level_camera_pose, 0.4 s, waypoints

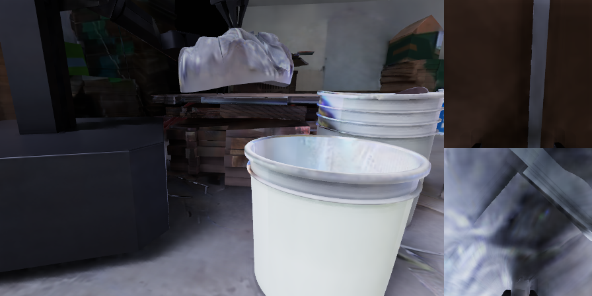R 35 -157 642, 17 96 21, 74 1 -67, 8. L -8 0 1330, -2 99 11, 96 -1 27, 35. Camera 352, 0 24 97, 100 0 0
R509461411517596521574501433008 L498500582498599511596499527035

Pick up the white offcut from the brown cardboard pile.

R509454410519596521576500435000 L498501582497599510596500526034
